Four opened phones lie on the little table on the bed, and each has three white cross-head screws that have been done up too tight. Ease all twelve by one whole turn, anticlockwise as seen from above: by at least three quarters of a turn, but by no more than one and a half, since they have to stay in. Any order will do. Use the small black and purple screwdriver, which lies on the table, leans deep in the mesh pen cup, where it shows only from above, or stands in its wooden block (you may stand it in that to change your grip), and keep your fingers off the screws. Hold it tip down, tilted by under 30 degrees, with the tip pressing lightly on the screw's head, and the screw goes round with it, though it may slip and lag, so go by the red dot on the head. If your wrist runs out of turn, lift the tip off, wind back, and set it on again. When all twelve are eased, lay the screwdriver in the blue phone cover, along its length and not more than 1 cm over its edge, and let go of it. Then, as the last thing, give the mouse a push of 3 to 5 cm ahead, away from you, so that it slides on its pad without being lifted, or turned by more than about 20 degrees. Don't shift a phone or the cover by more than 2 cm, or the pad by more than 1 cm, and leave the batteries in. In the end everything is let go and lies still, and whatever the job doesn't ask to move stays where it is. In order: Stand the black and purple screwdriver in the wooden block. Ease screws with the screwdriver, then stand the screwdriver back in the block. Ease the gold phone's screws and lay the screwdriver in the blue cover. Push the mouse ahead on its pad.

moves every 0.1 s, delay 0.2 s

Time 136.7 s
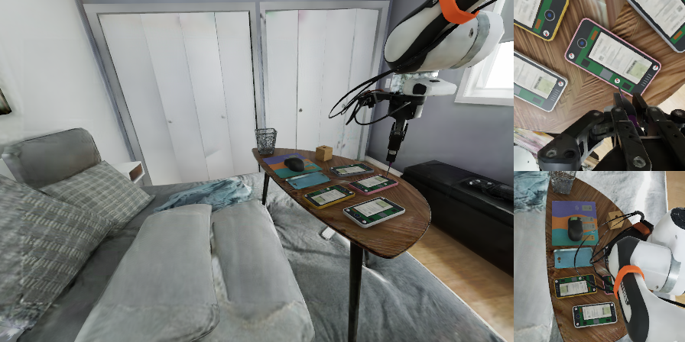C525 R597564387497600500566502575018e608457275

R498513503502524498490e519499508
R498513503502521498490e516499507
R498512503503517498490e513500506
R498509503503512498490e509500503
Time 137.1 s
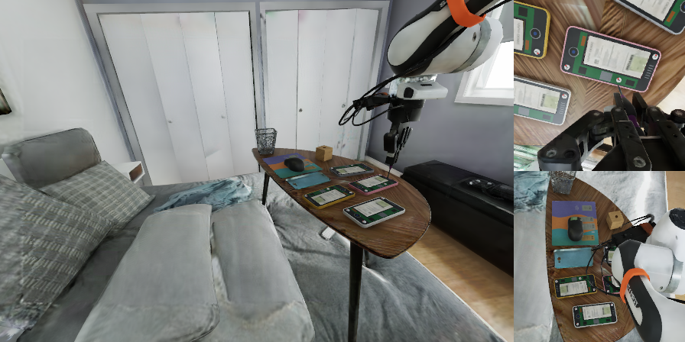C525 R597566387498600498582503557018e613456277

R498506503503508498490e506500501
R498504503504504498490
R498503503504502498490
R498503504504502498490
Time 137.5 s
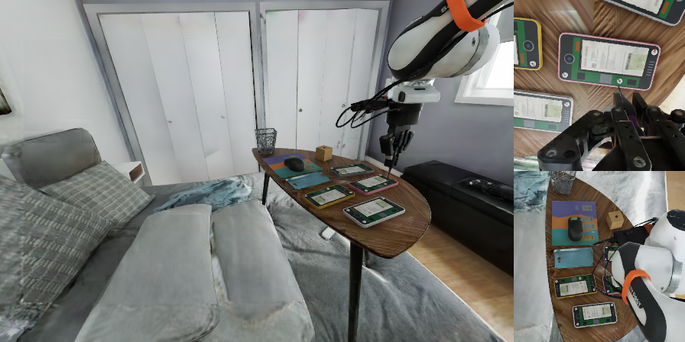C525 R597568387498600497587503549018e616456279

R498503504504501499490
R499503502503501499490
R499502500
hold
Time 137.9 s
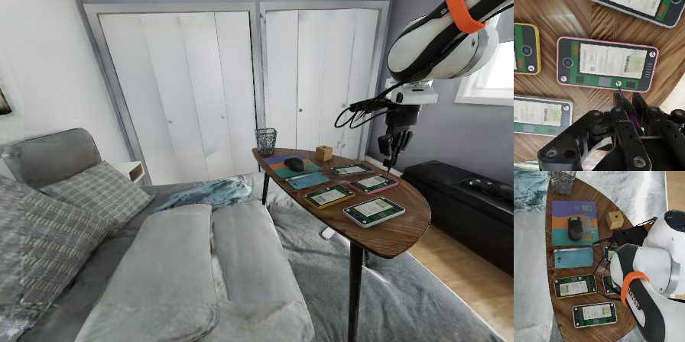C525 R597568388499600500588501548018e616456279

hold
hold
R501498499
R501498499
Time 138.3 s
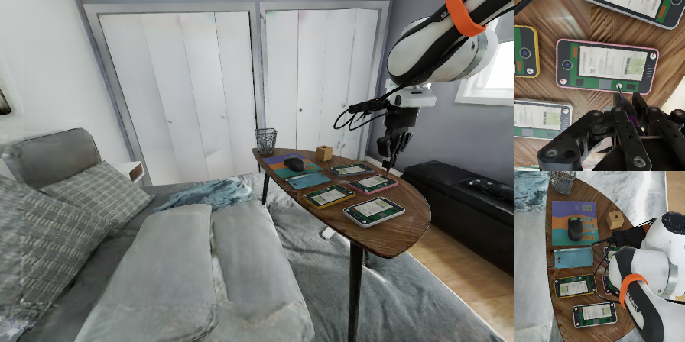C525 R597569388500600500588500548018e616456279

R501498499
R500498499
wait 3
R500502499e500500501
R501505498499500500490e499500503
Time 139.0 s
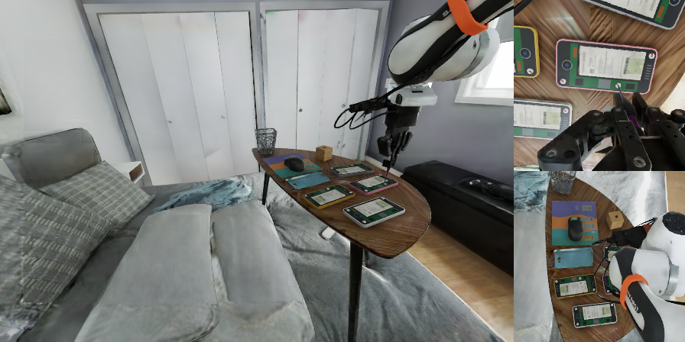C525 R597568387500600501588500548018e616456278

R501506498e499500504
R500505499e499500504
R500503501
R500502501
R500503501
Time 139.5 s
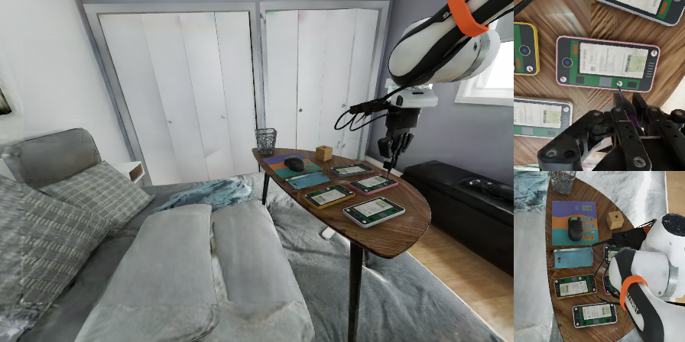C525 R597569387500600500588500548018e616456278

R500503501
R500502501
R500502501
R500502501
R500502501
R500502501499499500490e499500504
R500502501e499500504
R500502501499497500490e499500504
R500502501499495500490e499500504
R500502501499494500490e499500504
R500502501499492500490e499500504
R500502501499490500490e499500504
R500502501499488500490e499500504
R500502501499487500490e499500504
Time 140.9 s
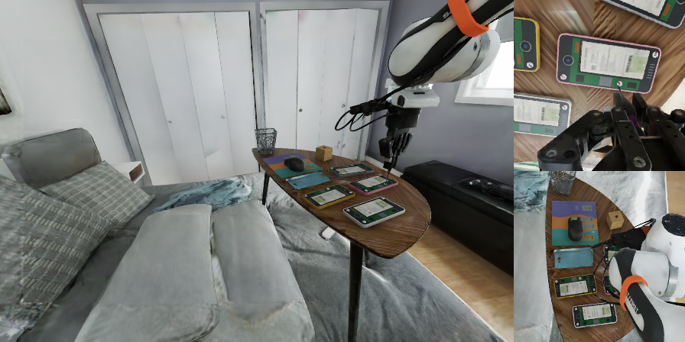C525 R597569387500600500584500554018e616456278

R500502501499486500490e499500504
R500502501499484500490e499500504
R500502501499483500490e499500504
R500502501499481500490e499500504
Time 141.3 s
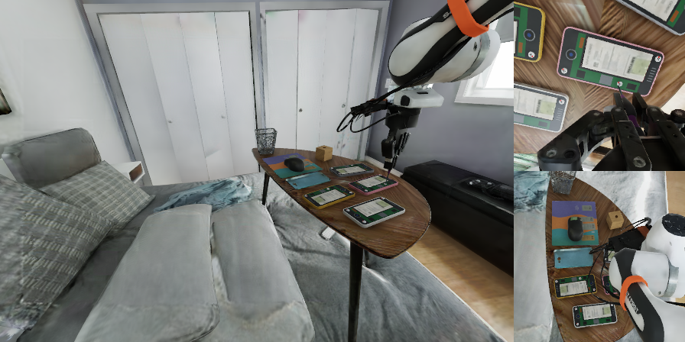C525 R597569387500600500577500564018e616456278

R500502501499480500490e499500504
R500502501499479500490e499500504
R500502501499477500490e499500504
R500502501499476500490e499500504
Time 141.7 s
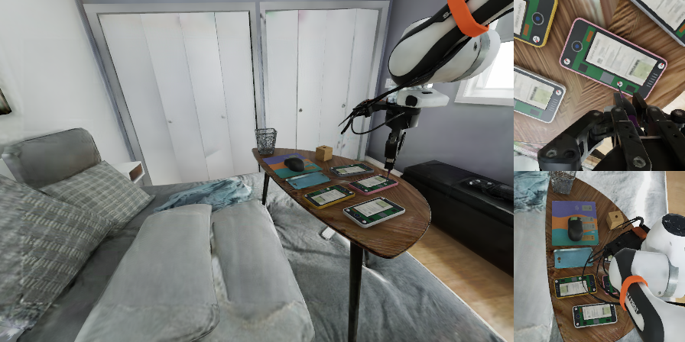C525 R597569387500600500564500577018e616456278

R500502501499475500490e499500504
R500502501499474500490e499500504
R500502501499473500490e499500504
R500502501499472500490e499500504
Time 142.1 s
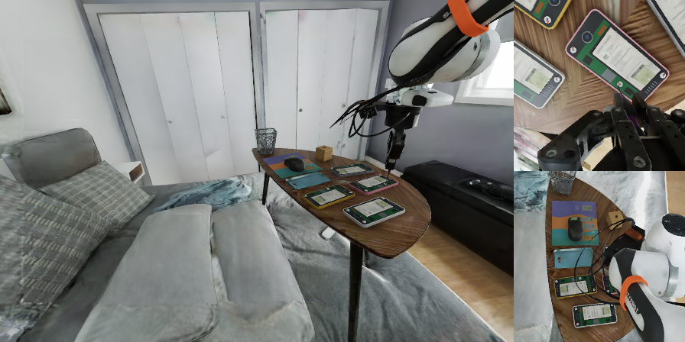C525 R597569386500600500543500590018e616456278

R500502501499471500490e499500504
R500502501499470500490e499500504
R500502501499469500490e499500504
R500502501499468500490e499500504
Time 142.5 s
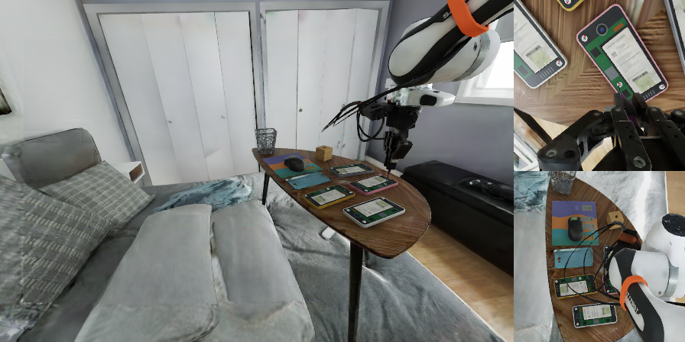C525 R597569386500600500516501599018e616456278

R500502501499467500490e499500504
R500502501499467500490e499500504
R500502501499466500490e499500504
R500502501499465500490e499500504
